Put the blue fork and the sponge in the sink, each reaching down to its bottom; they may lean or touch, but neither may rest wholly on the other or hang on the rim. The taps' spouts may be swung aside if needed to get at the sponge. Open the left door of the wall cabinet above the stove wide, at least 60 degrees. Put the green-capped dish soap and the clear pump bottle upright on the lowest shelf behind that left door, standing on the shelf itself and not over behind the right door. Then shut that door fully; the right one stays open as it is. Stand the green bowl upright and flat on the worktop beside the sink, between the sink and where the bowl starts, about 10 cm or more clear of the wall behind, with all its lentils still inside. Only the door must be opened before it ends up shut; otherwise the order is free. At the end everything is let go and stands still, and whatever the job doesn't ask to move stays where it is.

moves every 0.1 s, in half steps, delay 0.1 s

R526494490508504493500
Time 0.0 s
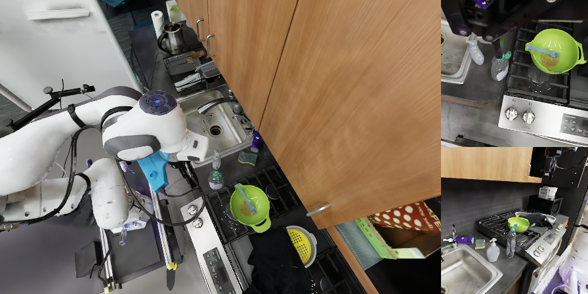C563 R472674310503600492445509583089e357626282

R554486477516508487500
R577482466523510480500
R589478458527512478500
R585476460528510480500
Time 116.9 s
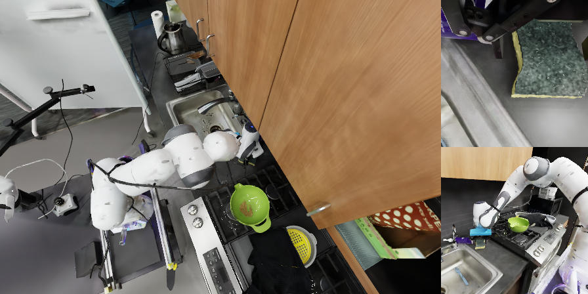C563 R541807385505600499524500597089e474665324

R499498498500500500460
R499498498500500500460
R499498498500500500460
R497498499500500500460
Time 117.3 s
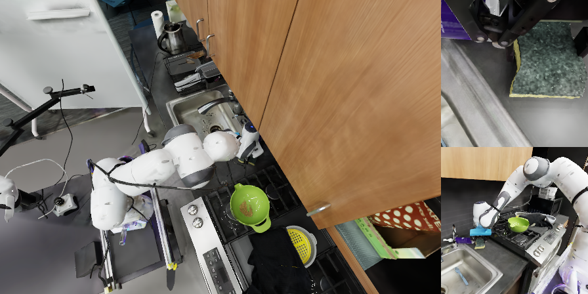C563 R541807385505600499524500597061e474665324

R497498499500500500460
R497498499500500500460
R497500499500500500460
R497500499500500500460
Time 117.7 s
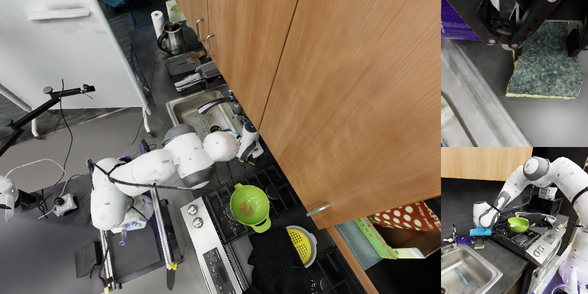C563 R541807385505600499524500597049e474665324

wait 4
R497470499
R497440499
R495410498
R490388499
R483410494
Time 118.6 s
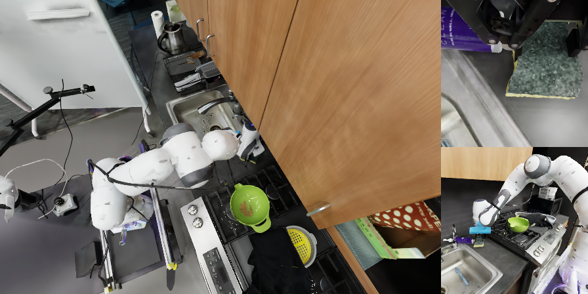C563 R543801386507600500524499597049e473662324

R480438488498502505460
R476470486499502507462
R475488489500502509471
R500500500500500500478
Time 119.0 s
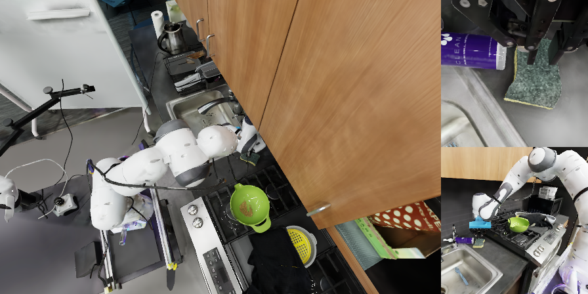C563 R543792386509600499523499597016e470655323

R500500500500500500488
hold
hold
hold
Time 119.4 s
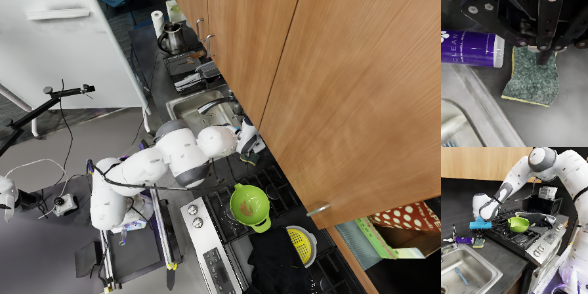C563 R542793385508600499523499597000e470655322

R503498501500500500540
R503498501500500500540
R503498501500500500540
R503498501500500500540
